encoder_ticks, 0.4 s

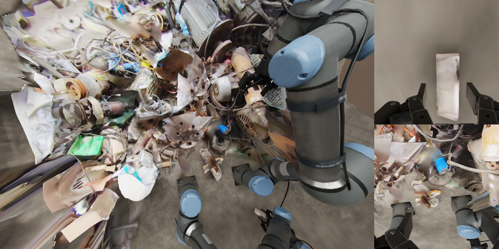R joints -70 -110 -49 -136 102 24, 490 -115 437, -45 6 -89, -14 -99 0, 88. L joints -198 -114 -109 -47 90 20, -300 -282 26, 0 0 -100, -77 63 0, 54. Camera 385 222 913, 7 -10 -99, -18 -98 9
1249,795,1495,506,3212,2327,88,-204,749,812,1514,3073,2279,54

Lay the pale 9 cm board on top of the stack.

1249,795,1495,506,3212,2327,88,-204,743,807,1522,3073,2280,54
